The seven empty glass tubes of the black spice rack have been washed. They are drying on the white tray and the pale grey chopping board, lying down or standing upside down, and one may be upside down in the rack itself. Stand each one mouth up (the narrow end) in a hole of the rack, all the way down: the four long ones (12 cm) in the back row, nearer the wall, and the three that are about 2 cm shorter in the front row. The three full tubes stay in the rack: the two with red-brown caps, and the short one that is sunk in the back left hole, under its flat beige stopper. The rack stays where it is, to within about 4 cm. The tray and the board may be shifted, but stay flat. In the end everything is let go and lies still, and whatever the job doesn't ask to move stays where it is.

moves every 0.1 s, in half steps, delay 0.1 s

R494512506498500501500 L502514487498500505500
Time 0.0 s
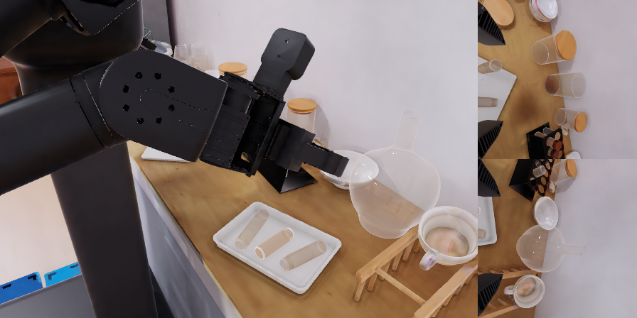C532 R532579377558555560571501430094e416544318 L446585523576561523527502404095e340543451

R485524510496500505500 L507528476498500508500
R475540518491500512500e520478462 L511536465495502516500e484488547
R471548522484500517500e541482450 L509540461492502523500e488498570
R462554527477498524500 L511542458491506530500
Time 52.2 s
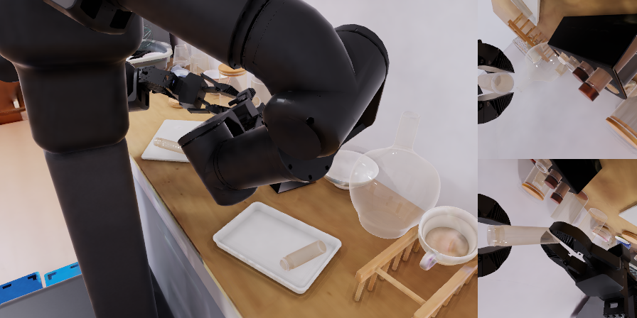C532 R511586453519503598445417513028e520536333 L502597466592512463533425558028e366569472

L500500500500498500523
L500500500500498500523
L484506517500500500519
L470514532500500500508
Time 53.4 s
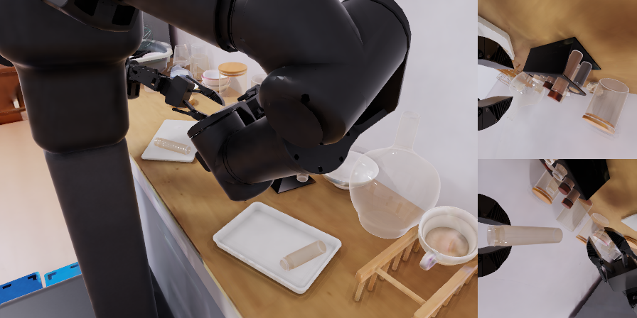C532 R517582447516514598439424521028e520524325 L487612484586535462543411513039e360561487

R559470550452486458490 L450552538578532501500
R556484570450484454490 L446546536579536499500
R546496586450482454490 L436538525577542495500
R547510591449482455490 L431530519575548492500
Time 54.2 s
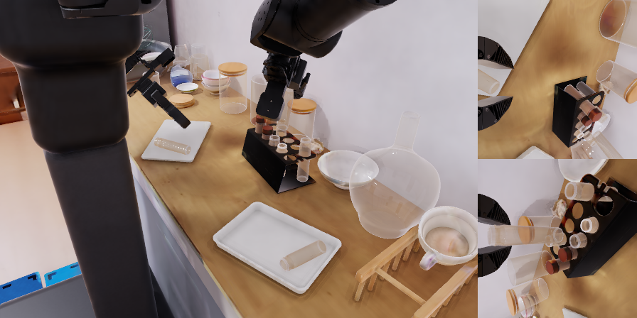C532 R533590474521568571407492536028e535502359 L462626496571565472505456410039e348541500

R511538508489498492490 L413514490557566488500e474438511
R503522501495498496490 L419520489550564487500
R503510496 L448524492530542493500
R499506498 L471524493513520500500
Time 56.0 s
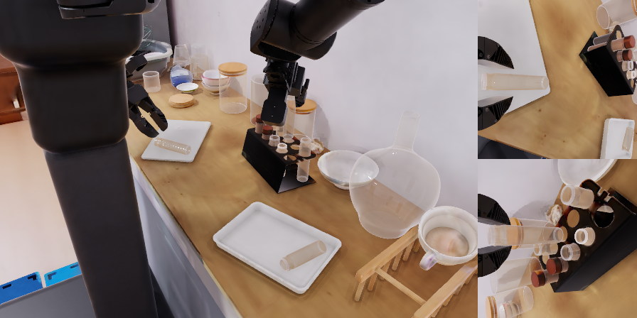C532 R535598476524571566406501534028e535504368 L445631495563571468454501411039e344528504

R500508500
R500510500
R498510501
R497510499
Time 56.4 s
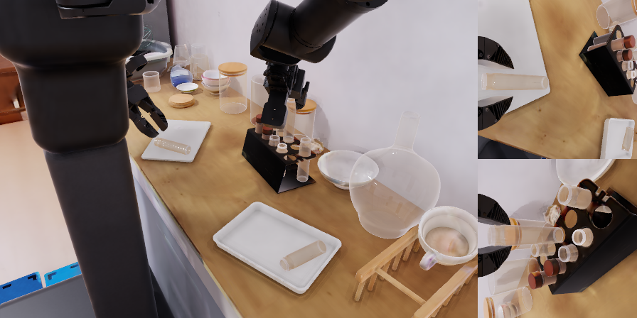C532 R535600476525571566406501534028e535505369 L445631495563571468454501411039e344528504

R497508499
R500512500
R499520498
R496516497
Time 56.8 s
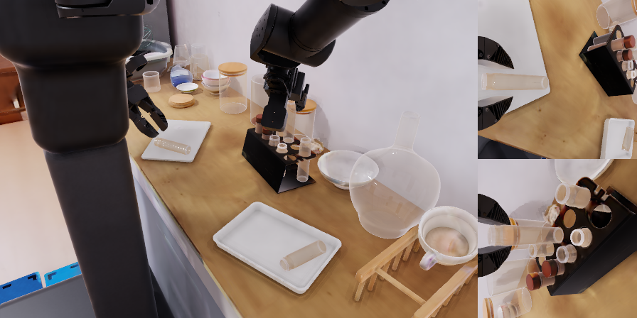C532 R536601477525570567406501534028e535506369 L445631495563571468454501411039e344528504

R496508497
R496502497
R497502499
R497502499
R497502499
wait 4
R499510498 L498506501500500500505
R499520498 L496512502500500500505
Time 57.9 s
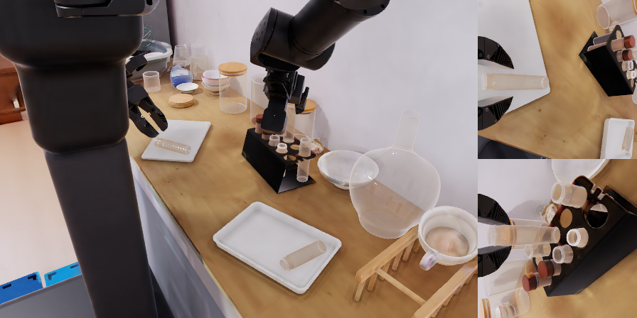C532 R535603476525571566406501534028e535508370 L445631495563571468454501411039e344529504

R500538500 L495526503
R503550501 L493538504
R503546501 L496538505
R505538502 L497534504
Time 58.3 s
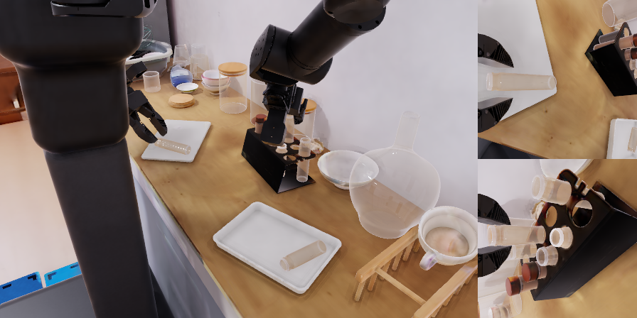C532 R535612476524571566406501534028e534512372 L443638496563571468454501411043e346532504

R505522502 L501522502
R505510502 L500512500
R505502502500502500514 L502504499498500501472
R505500502500502500511 L500502500498500501472
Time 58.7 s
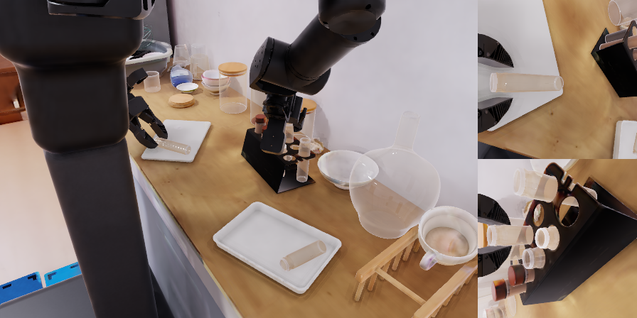C532 R535616476524571566406500534029e534515373 L443641496563571467454500411036e347535503

R504498503502500499508 L501502502500500500479
R504498503 L498502501500500500488
R506474503 L498502501500500500488
R508452502 L498502501500500500488
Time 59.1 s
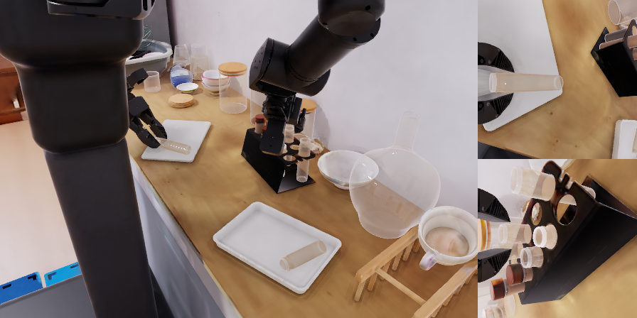C532 R534615476523572566406500533037e534514372 L443641496563571467453500412028e347535504

R507450492502512508500 L501484497504506498490
R503464480501522518500 L503464496510512497490
R497476447500540538500 L516428483523536488490
R496478425502556554500 L528402467533556480490
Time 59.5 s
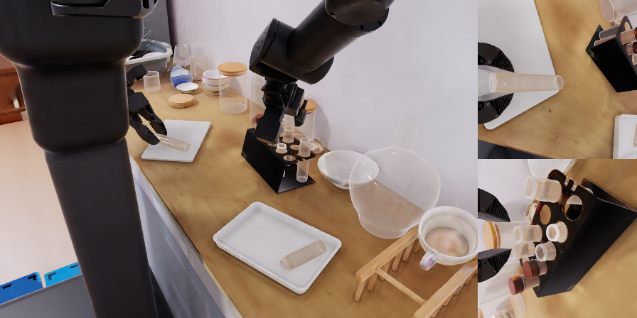C532 R534608470522576561414485549037e534511363 L444634495561572466442510419028e347530507

R496490409505566561500 L544398456540568474490
R491496403507570564500 L549406448543574470490e518466533
R492506396511574562500 L557416446544576467490e530480538
R493508399514576560500 L564422450546574466490
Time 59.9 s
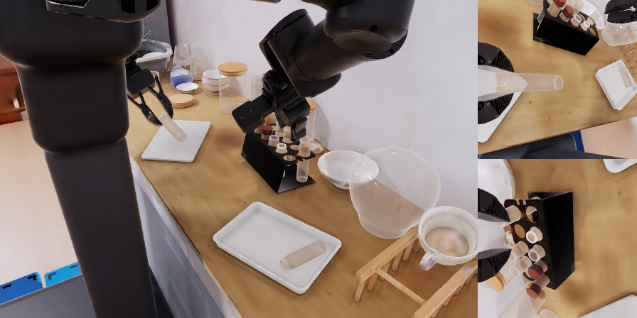C532 R533608450514582556466452580037e530514342 L454615485555572458417544467028e353521517

R490516397518576559500 L574426451545574465490
R496514400520578555500 L579430453543576461490
R492518400522578554500 L586438458543576461490
R495518403524580549500 L587444460543576461490
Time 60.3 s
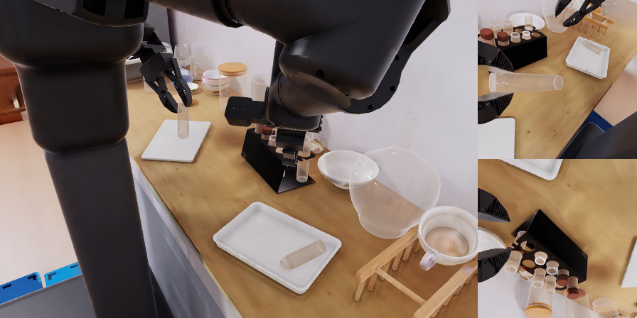C532 R531611429512578561537439570037e519516320 L470602476550573453431566530028e373512530

R495522403524580544500 L592450464542576459490
R495524405524580541500 L598454468541576458490
R495526407525580539500 L608462474540574456490
R496526412524580537500 L610466473535574456490
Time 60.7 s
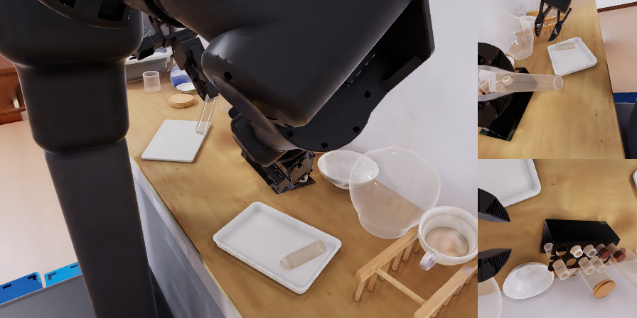C532 R530615410527571565585450519037e508515308 L491592470546573449484564576028e407496538

R496532412523580535500 L614474480533574455490
R495534414524580532500 L619478484534574454490
R493538415523580531500 L622490487532572453490
R492540418522578529500 L625496487529572453490
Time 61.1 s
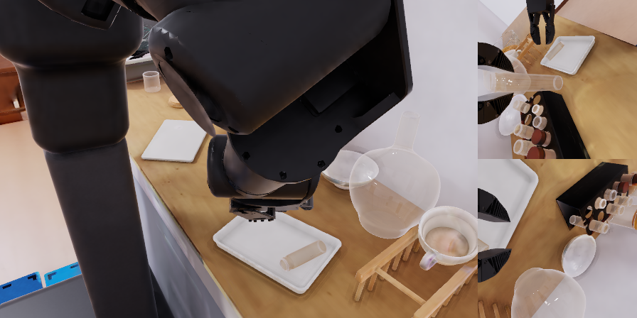C532 R530621393548567556586475455037e503516304 L515587465540571442549537579028e434489531

R488544431521574527500 L617518494528570455490
R488546440520572525500 L613530494526570456490
R490538465515548519500 L574544499518548470490
R491532482507528512500 L541550501508528482490
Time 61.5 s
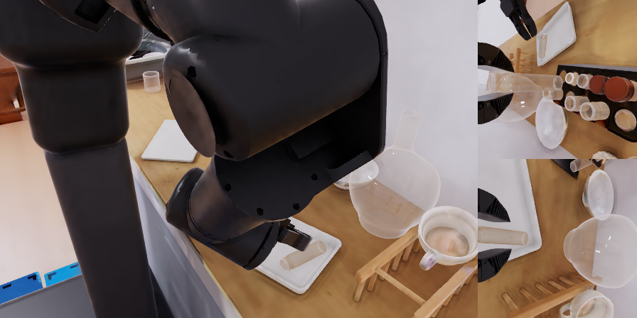C532 R528629381560570539556499417037e504522307 L537592464533571437587504549028e451494522

R499514494502512504500 L514540501504516491490
R498504501 L503526501503506496490
L500510500
L500504500
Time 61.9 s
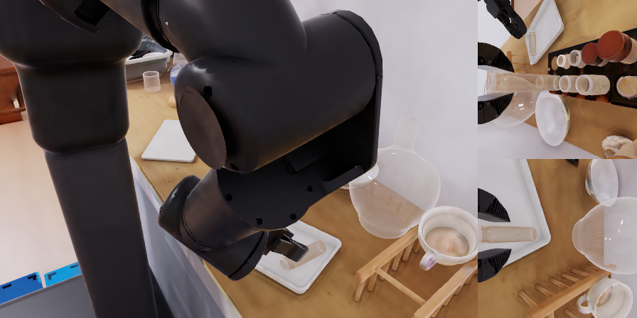C532 R528631380561571536551500414037e505525308 L539597464531570436591498542028e455499519

hold
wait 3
L499504498
L499508498
L499510498
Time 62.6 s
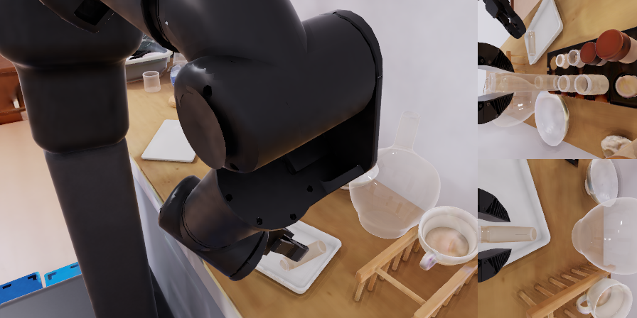C532 R528631380561571537551500414037e505525308 L539598464531571436591499542028e456500519

L497510499
L498510501
L501508502
L501508502
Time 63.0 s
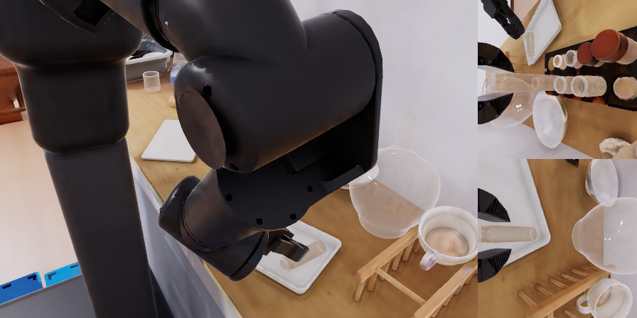C532 R528631380561571537551500414037e505525308 L539599464531570436591499542028e456501519

L500510500
L500510500
L500510500
L501510502
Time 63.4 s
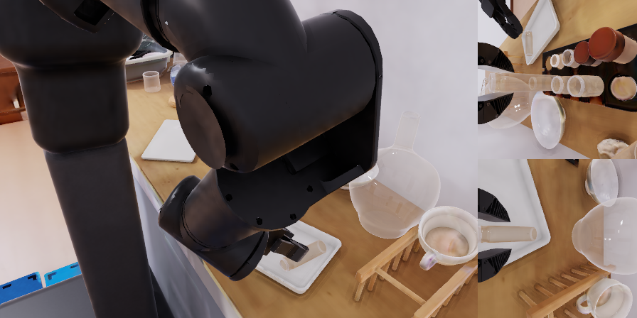C532 R528631380561571537551500414037e505525308 L539601464531570436591499542028e456502518

L500510500
L500514500
L500518500
L498516501
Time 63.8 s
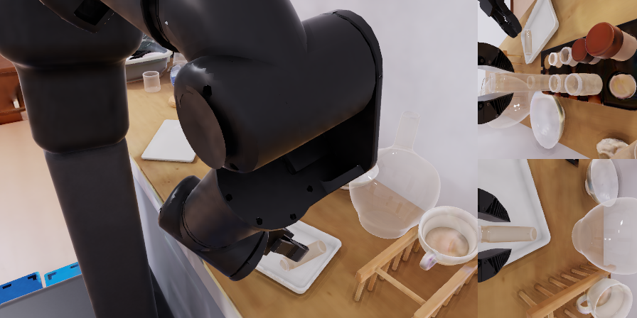C532 R528631380561571537551500414037e505525308 L539602464531570436591498542028e457503518

L495516503
L493510504
L496504502
L496504502
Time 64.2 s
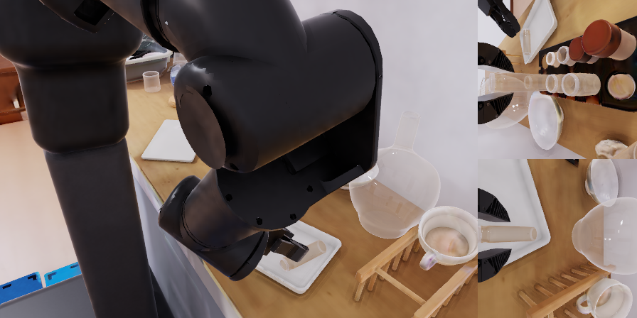C532 R528631380561571537551500414037e505525308 L539604464531570436591498542028e457504518

L497504504
L496504502
L496504502
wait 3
R497508499 L500508500
R496514500 L500516500
R490530503 L500530500
R488542499 L501542497
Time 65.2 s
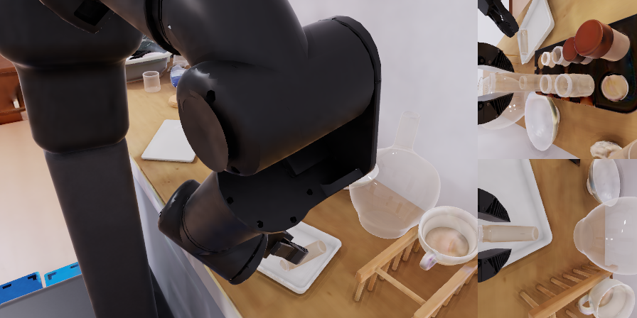C532 R528634380561570537551500414037e506527310 L539607464531571436591499542028e458507517

R489546497 L501554497
R492542498 L503558496
R496528500 L503544496
R496516502 L504530498
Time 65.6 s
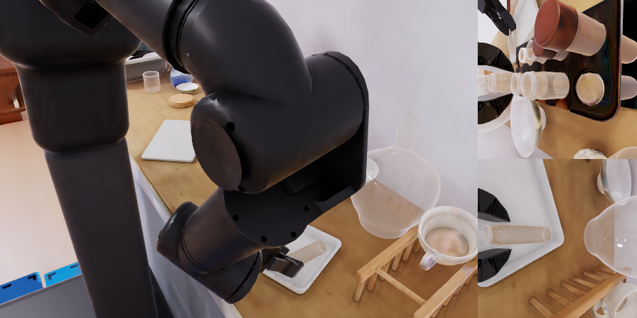C532 R527642380561570537552500414037e506533313 L538618464531571436591499543028e459514515

R498506501501500502478 L504516498
R497502504501500502478 L504508498
R500500500500502500484 L505500497500500500514e493514504
R500500500500502500488 L504500498500500500510e492512506
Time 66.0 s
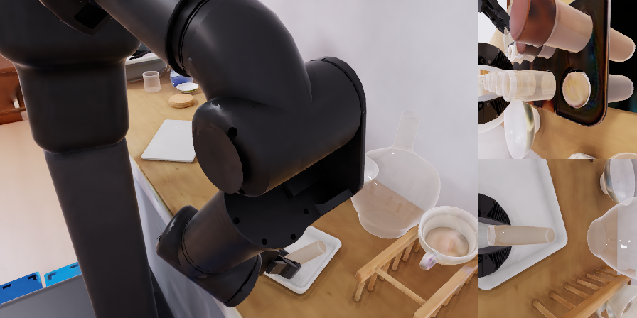C532 R526642380560571537552500414028e506534314 L538621464530571437591499542029e459517514

R499500503500500500488 L505498497497498499507
R499500503500500500488 L507494496
R502488508502490495490 L508472498
R503476514501480488490 L504452500
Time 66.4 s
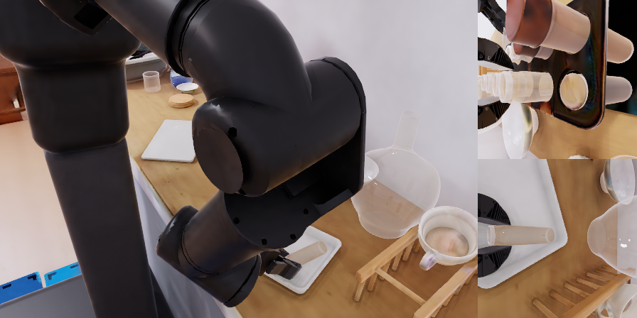C532 R526641381560570539554500416028e507533313 L538620463530571436591500542036e458517515

R517462527497460477490 L501448511
R527450547495444469490 L492454515
R539446556494438463490 L463454533
R541448564493434458490 L436448550
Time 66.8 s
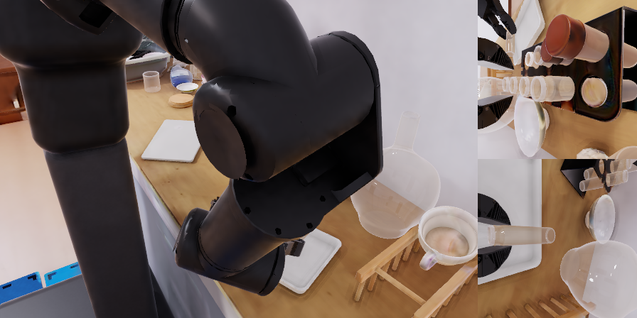C532 R529632391554559560581484443028e508527312 L534611467530571436591499542036e452509521

R541450569491432457490 L416452563
R541450569490434456490 L405458565
R543448572490434451490 L399464566
R541450571486434449490 L400466563
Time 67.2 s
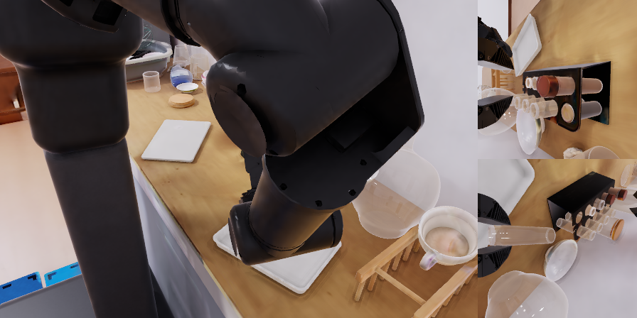C532 R535623406534550580588453492028e511522313 L514603481530571436591499542036e435500532

R537450573485436447490 L399466561
R532448576484436445490 L400468563
R526450577483436443490 L408468561
R525450575483436439490 L416468554
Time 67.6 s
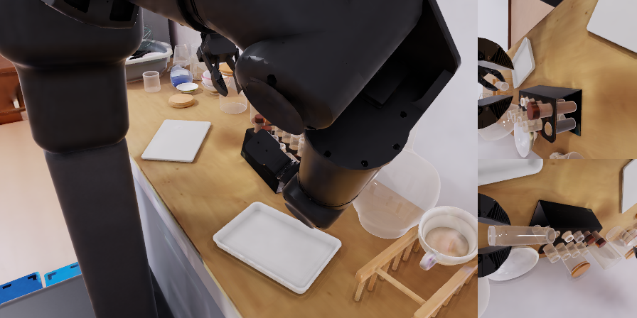C532 R539614421512552585555426538028e516518317 L493597494530571436591500542036e414495538

R516452573482438437490 L446474538
R513452570481440435490 L470482525
R503454569479442432490 L491488512
R499456566480444429490 L500496504
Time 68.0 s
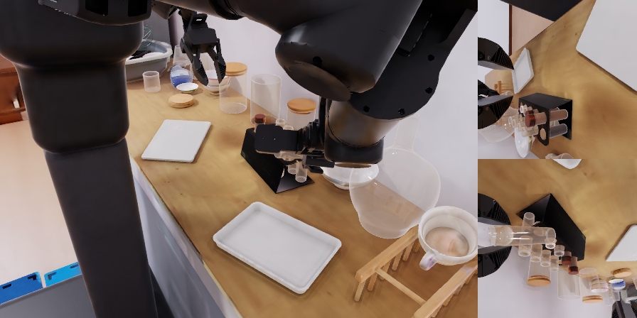C532 R540606434502563577492423563028e522513324 L484594499531571436590500543036e401495539

R489458565483444430490
R487462559482446428490
R481472553481448426490
R477476551484450427490
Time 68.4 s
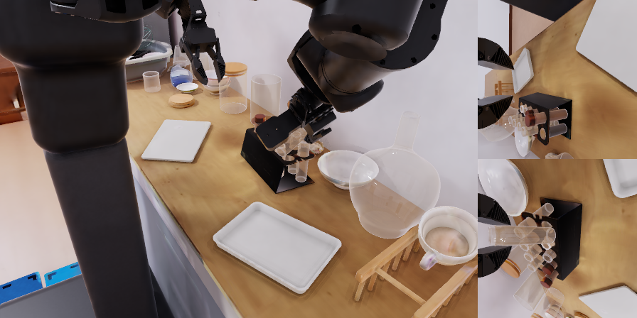C532 R538601444508572569437450559028e527509332 L484594499531570436590499543036e400495539

R477488542485454431490
R480500534486458432490
R484510517492474459490
R489512508496488484490
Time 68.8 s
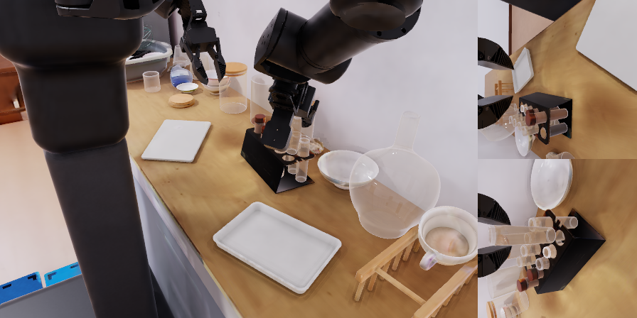C532 R534600453523571567407497536028e532506342 L484594499531571436591499542036e400495539

R500508500498496492490
hold
hold
hold
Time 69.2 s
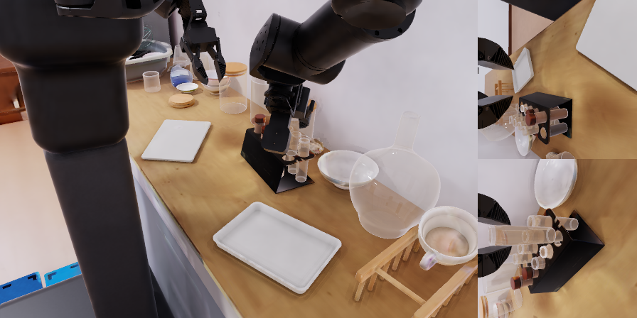C532 R534601453524571566406500534028e532507344 L484594499531571436591499542036e400495539

hold
R496504500
R489506501
R487508505
R489508506
R495508503
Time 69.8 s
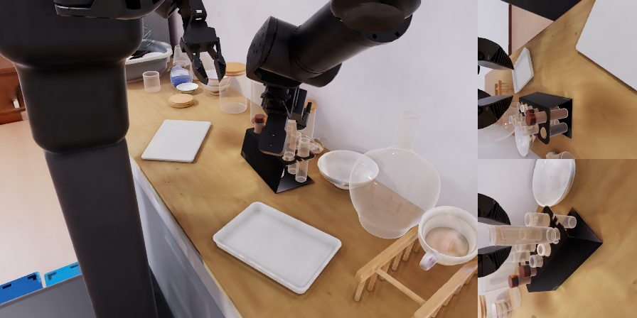C532 R533602453524571566406501534028e532507345 L484594499531571436591499542036e400495539

R500508500
R500508500
R501508502
R501508502
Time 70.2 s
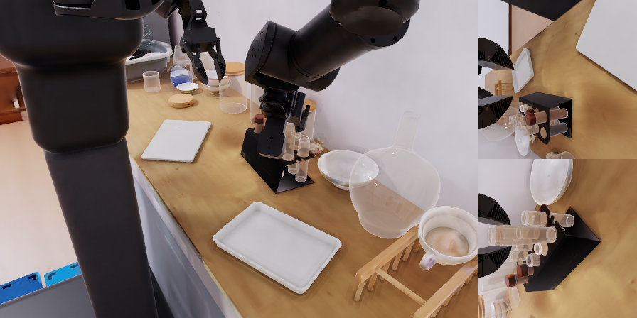C532 R532604453524571566406501534028e533509346 L484594499531571436591499542036e400495539

R501508502
R498514501
R497520499
R497514499
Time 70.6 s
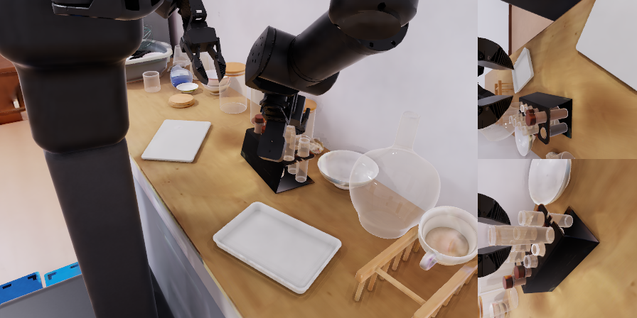C532 R532606453525571566406501534028e533510346 L484594499531571436591499542037e400495539

R497504499
hold
hold
R498512501
R498522501
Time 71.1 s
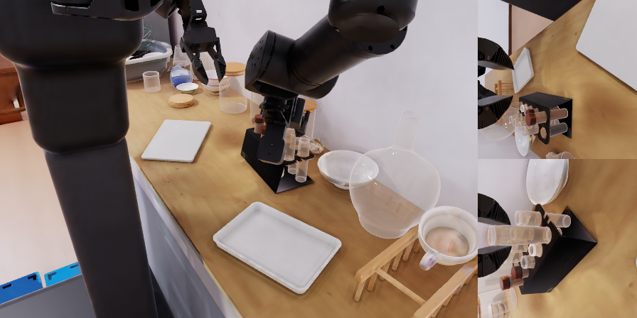C532 R532607453525571566406501534028e533511347 L484594499531571436591499542037e400495539

R500542500
R501558502
R502558499
R502548499
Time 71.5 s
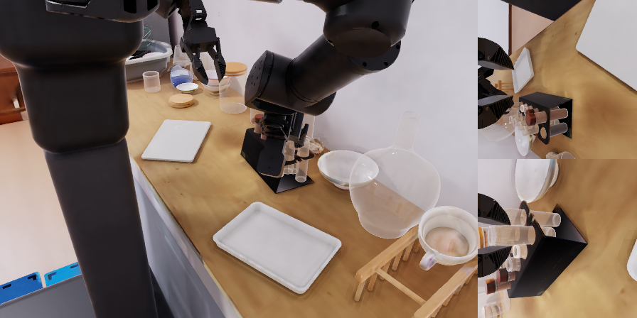C532 R533617453525571566406501534028e533516350 L484594499531571436591499542037e400495539

R503530501
R500516500
R501506502500500500514
R501502502500500500510
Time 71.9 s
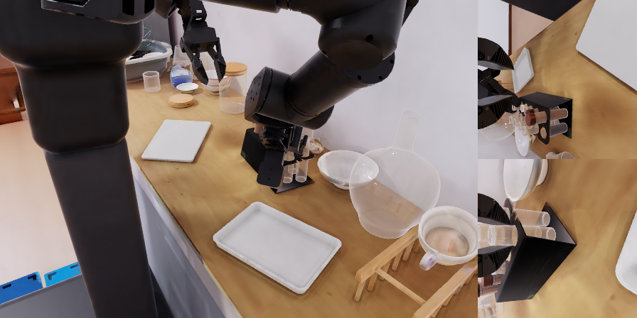C532 R533622453525571566406501534029e532519352 L484594499531571436591499542037e400495539

R501500502500500500507
hold
R501478502
R501456502
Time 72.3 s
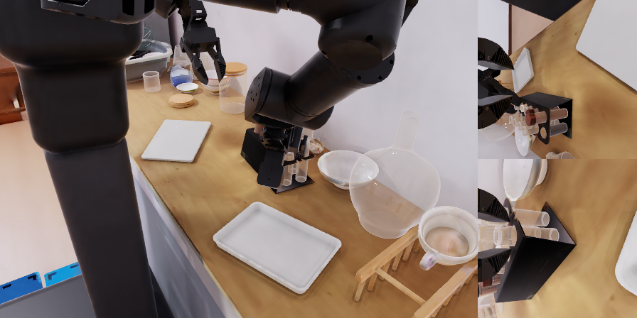C532 R532621453524571566406500534036e532518351 L484594499531571436591499542037e400495539

R501452493
R499460485
R491454457502500499529
R485440433502500499529
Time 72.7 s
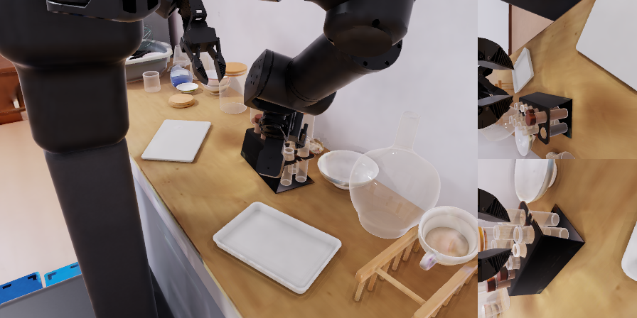C532 R532613451524571566406500534040e532513346 L484594499531571436591499542037e400495539

R481440422500502500521
R478440425500500500508
R483456448
R492470472
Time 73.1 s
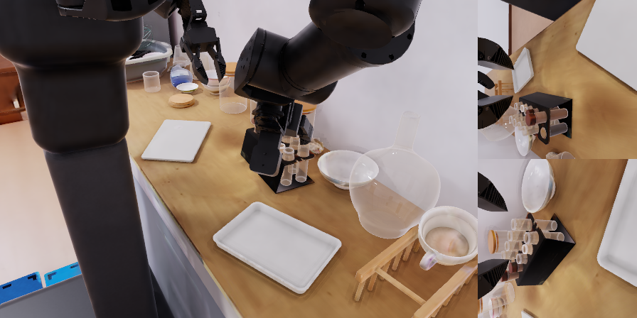C532 R528602436524571566406501534065e526507328 L484594499531571436591499542037e400495539

R496484488
R500494496
hold
hold
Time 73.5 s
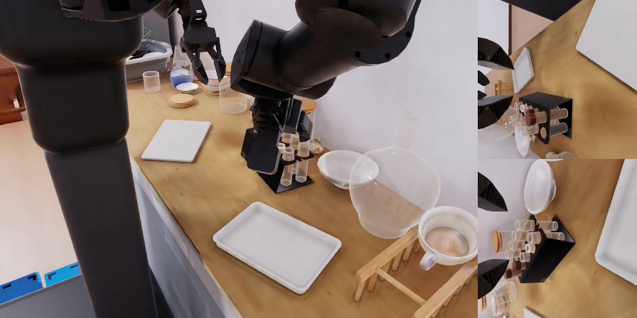C532 R527599433524571566406500534065e523505324 L484594499531571436591499542037e400495539

hold
hold
hold
hold
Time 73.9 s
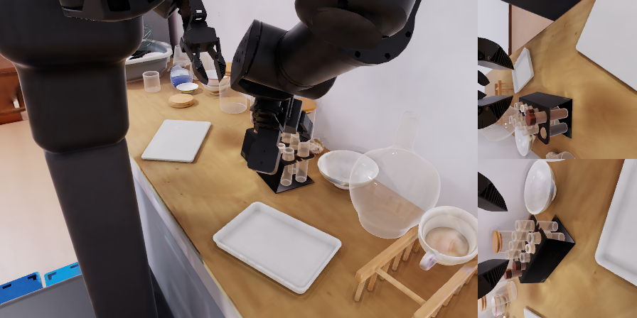C532 R527599433524571566406501534065e523505324 L484594499531571436591499542037e400495539

hold
hold
hold
hold
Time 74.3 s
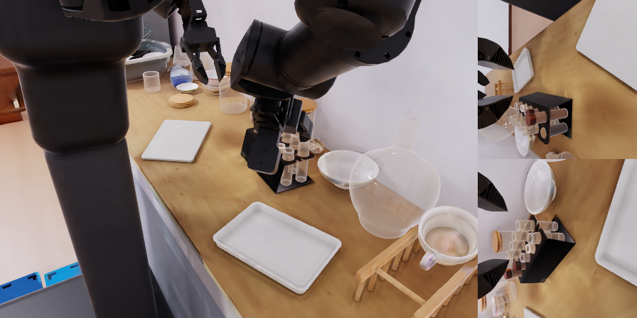C532 R527599433524571566406501534065e523505323 L484594499531571436591499542037e400495539

hold
hold
hold
hold
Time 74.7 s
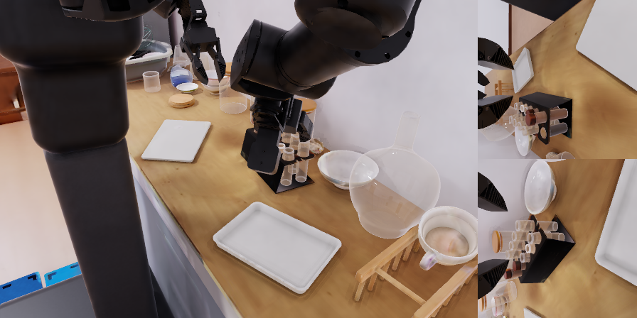C532 R527599433524571566406501534065e523505323 L484594499531571436591499542037e400495539

done
